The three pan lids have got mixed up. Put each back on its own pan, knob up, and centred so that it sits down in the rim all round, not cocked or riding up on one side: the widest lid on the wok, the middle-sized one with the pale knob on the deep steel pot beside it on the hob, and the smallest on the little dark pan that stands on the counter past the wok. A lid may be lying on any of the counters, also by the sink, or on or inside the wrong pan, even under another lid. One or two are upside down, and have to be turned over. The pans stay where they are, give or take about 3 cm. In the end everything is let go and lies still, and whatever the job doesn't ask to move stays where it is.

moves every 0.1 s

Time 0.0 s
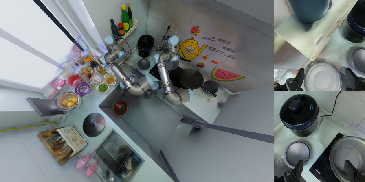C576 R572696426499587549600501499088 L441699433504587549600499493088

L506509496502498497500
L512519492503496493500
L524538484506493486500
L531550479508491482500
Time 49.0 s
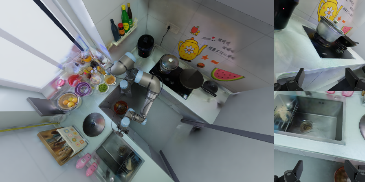C576 R449751189472584454414499551087 L485770415596527509524442422088

R421513514499508501500
R420513514499508500500
R421514515499508501500
R421514515499508501500
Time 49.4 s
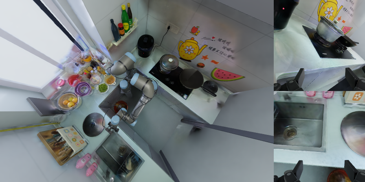C576 R416756195465583456420499561087 L485770415596527509524442422088

R421514515499508501500
R421514515499509501500
R421515515499509501500
R421515516499509501500
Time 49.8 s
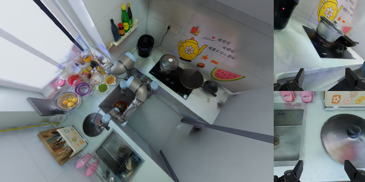C576 R387760200459581459428499569087 L485770415596527509524442422088

R420514515499508500500
R421515516499508500500
R423515515499508500500
R425515515499508501500
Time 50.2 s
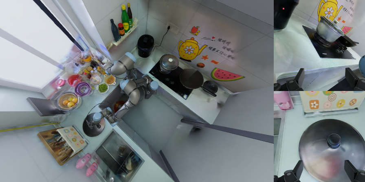C576 R362764205455581462434499575087 L485770415596527509524442422088

R442512511499506500500
R460510509499504500500
R483506504
R492504502
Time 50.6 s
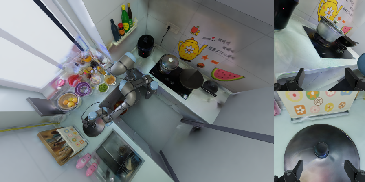C576 R345767209452580463439500579087 L485770415596527509524442422088

R499503501
R499502501
R500502501
R500502501
R500502500
R500502500
hold
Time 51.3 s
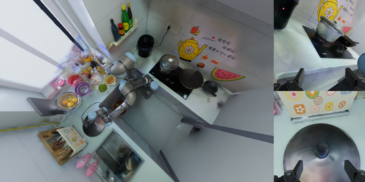C576 R345768209452580463439500579087 L485770415596527509524442422088

hold
hold
R496506496
R491512493
R482527484500500501500
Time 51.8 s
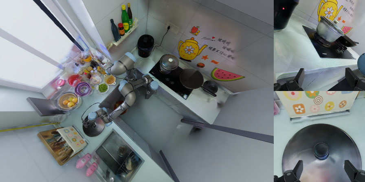C576 R343770207452580463439500579087 L485770415596527509524442422088

R477536479
R476541478499500501495
R480537481499500501495
R487531487500500501491
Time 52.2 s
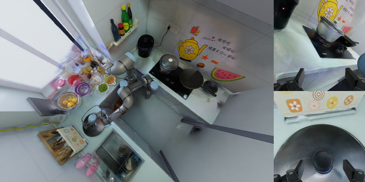C576 R335783200451579462439500579083 L485770415596527509524442422088

R491525491
R496517495500500500495
R497512496
R499505498
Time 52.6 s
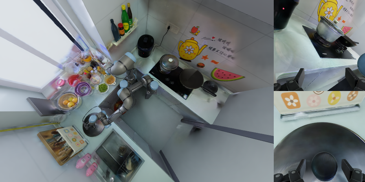C576 R333790198451579463439500579078 L485770415596527509524442422088

R499502500
hold
hold
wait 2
R500500500500500500460
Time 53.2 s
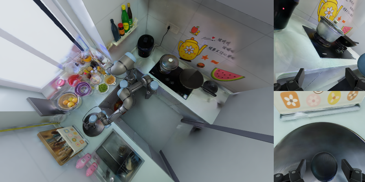C576 R332790198451579463439500579077 L485770415596527509524442422088

R500499499500500500460
R500499499500500500460
R500500500500500500460
R500500500500500500460
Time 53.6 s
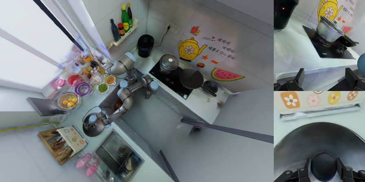C576 R332790198451579463439500579056 L485770415596527509524442422088

R500500500500500500460
R500500500500500500460
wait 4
R504485501
R508470502
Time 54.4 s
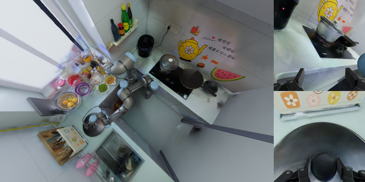C576 R333789198451579463439500579056 L485770415596527509524442422088

R525450503
R537440503
R558450498500498500490
R568465493500496501490
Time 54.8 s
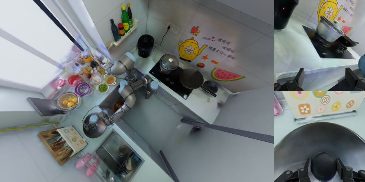C576 R349772199452579462438500579056 L485770415596527509524442422088

R579480489500495500490
R579481488499495501490
R579482488499495500490
R579483488499495501490
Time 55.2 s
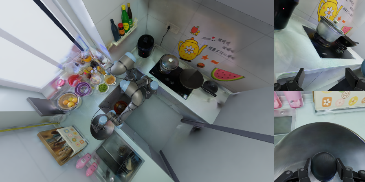C576 R378767194455579459433500574056 L485770415596527509524442422088

R579483488499495501490
R580484488500495501490
R580483488500495500490
R580483488500495500490
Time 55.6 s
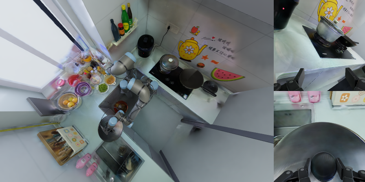C576 R408763190457579457428500570056 L485770415596527509524442422088

R580483488499495501490
R579484488499495501490
R580485489499495501490
R580485489499495500490
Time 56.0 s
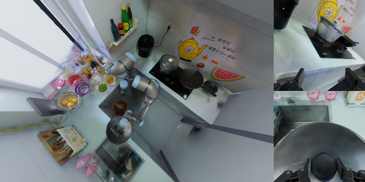C576 R438758185460579454424500565056 L485770415596527509524442422088

R580485490499495500490
R579485491500495500490
R579486494500495500490
R579486495500495501490
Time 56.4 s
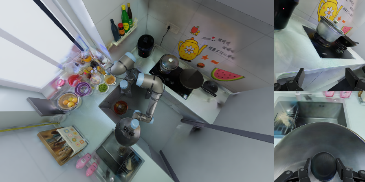C576 R467754182463579451420500560056 L485770415596527509524442422088

R579486498499495500490
R579486499499495500490
R579487501499496500490
R579488502500496501490
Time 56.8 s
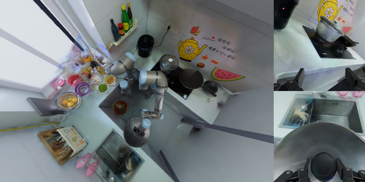C576 R493750182466579449417500555056 L485770415596527509524442422088

R579488505500495500490
R578488506500495500490
R578488508499495500490
R578488509499495500490
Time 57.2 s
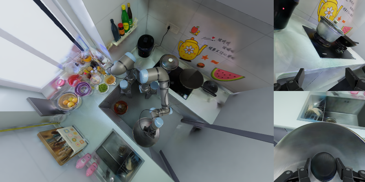C576 R526746184469579447413500549056 L485770415596527509524442422088

R578488512500495500490
R578489513500495500490
R577490515500495500490
R577490516499495500490
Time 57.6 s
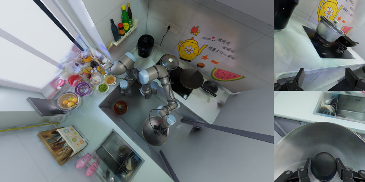C576 R555743189473579445410500544056 L485770415596527509524442422088

R577489519500495500490
R577489520499495500490
R577488522499495500490
R577489523499495500490
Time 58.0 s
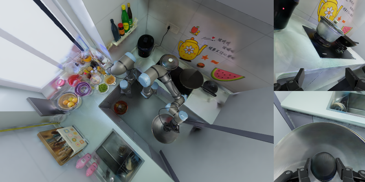C576 R583739196476579443407499538056 L485770415596527509524442422088

R577489525500495500490
R577490526500495500490
R576491527500496500490
R576491527499496500490
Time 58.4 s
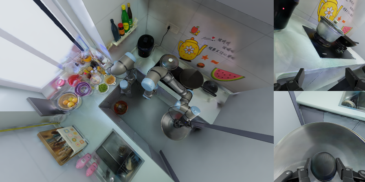C576 R612736206480579442405499532056 L485770415596527509524442422088

R573491529499495500490
R570492532499495500490
R565493536500495500490
R563494538500495499490
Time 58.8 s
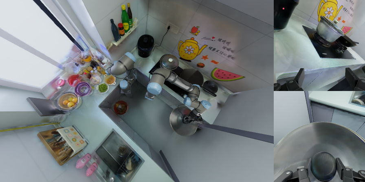C576 R635734216483579441404499527056 L485770415596527509524442422088

R559494541500495499490
R556495544499495500490
R551496548499495500490
R548497550499495500490
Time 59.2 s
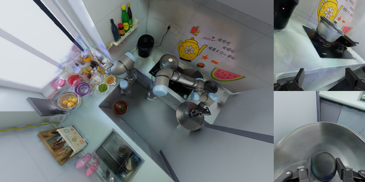C576 R658732235488579439402500520056 L485770415596527509524442422088

R543497554500495499490
R541498556499495500490
R536499560499494500490
R534500562499494500490
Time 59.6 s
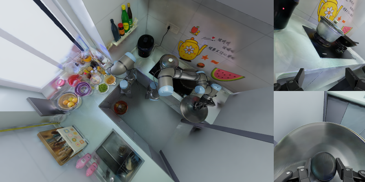C576 R673732256492578438401500513056 L485770415596527509524442422088

R528500566500495499490
R526501569500495499490
R521501573499495499490
R519502575499495499490
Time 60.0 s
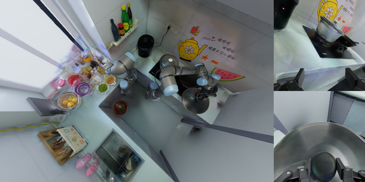C576 R681733278496578438400501507056 L485770415596527509524442422088

R515503578499495499490
R513504579499495500490
R511504581499494500490
R511504580499495499490
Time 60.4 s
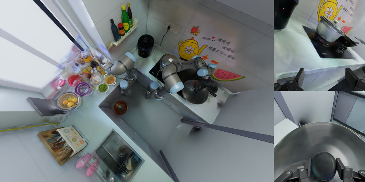C576 R687734311501577436400501500056 L485770415596527509524442422088

R510504581499494499490
R511504581499495499490
R511504581499494500490
R511504580499495499490
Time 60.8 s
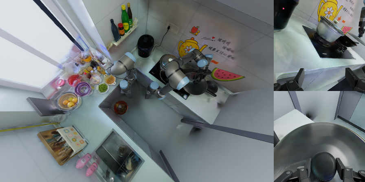C576 R690736337506576436400502494056 L485770415596527509524442422088

R509510572499495499490
R509515565500497499490
R507524549
R506529539
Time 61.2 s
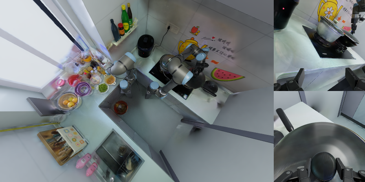C576 R694743363510576436401503489056 L485770415596527509524442422088

R503526523
R503519515
R501509506
R500504502
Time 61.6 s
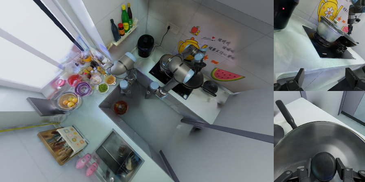C576 R695749369510576436401503489056 L485770415596527509524442422088

R500500500
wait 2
R501500497
R502501494
R504504489
R505505485
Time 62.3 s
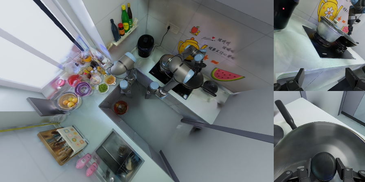C576 R695750367509576436401503489056 L485770415596527509524442422088

R504506488
R502506494
R500506499
R500505499
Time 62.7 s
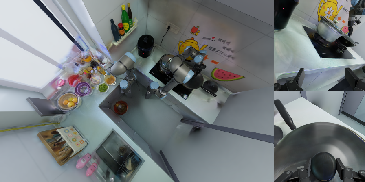C576 R696752364510576436401503489056 L485770415596527509524442422088

R500503499
hold
hold
hold
R500501500500499501527
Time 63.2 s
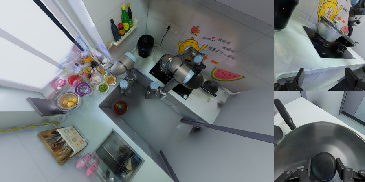C576 R696752364510576436401503489056 L485770415596527509524442422088

R500501500500499501527
R500501500500500501527
R499500500500500500522
R499483501501499500509
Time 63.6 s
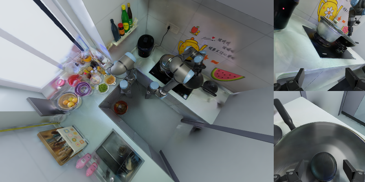C576 R696752364509576436401502488083 L485770415596527509524442422088

R499465503503498501500
R498449510513493504500
R496446516522489507500
R494445519528486508500
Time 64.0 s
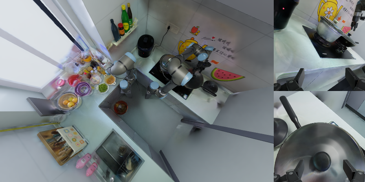C576 R695736368510587452402500479083 L485770415596527509524442422088

R494448520528487508500
R495461515521490506505
R497472511514493504505
R498487504506496501505
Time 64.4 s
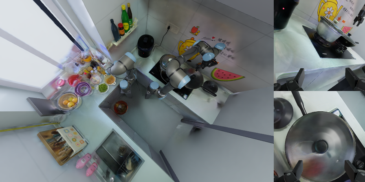C576 R694723373507597476405499468088 L485770415596527509524442422088

R499493501503498500500
R500498500
hold
hold
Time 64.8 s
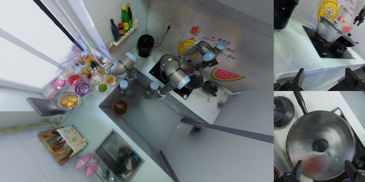C576 R693722373508597477406500467088 L485770415596527509524442422088

hold
hold
hold
hold
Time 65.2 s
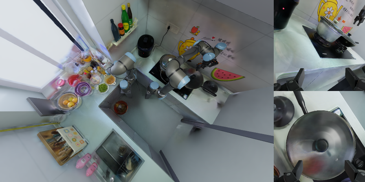C576 R693722373508597477406500467088 L485770415596527509524442422088

hold
hold
hold
hold
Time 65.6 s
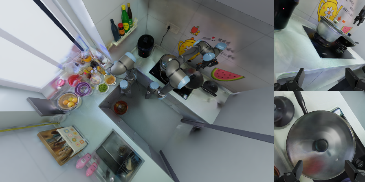C576 R693722373508597477406500467088 L485770415596527509524442422088

hold
hold
hold
hold
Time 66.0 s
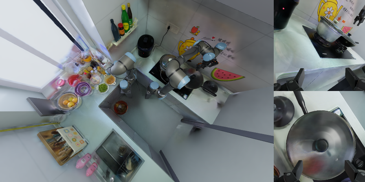C576 R693722373508597477406500467088 L485770415596527509524442422088

done
